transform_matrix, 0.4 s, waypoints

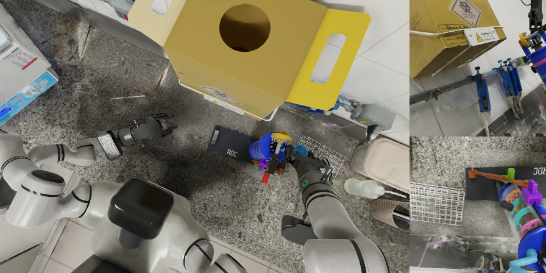R 337 -299 337, 50 2 -86, -9 100 -3, 46. L 292 73 168, 64 -75 14, -64 -63 -44, 32. Camera 216 -84 933, 10 4 -99, 41 -91 0
right matrix: -0.860 -0.086 0.503 0.337 -0.087 0.996 0.021 -0.299 -0.502 -0.026 -0.864 0.337; gripper: 0.046
left matrix: -0.424 -0.640 0.640 0.292 -0.191 -0.628 -0.755 0.073 0.885 -0.443 0.144 0.168; gripper: 0.032

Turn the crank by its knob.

right matrix: -0.860 -0.086 0.502 0.322 -0.087 0.996 0.022 -0.300 -0.502 -0.025 -0.864 0.362; gripper: 0.045
left matrix: -0.425 -0.640 0.640 0.292 -0.190 -0.628 -0.755 0.073 0.885 -0.442 0.146 0.168; gripper: 0.033
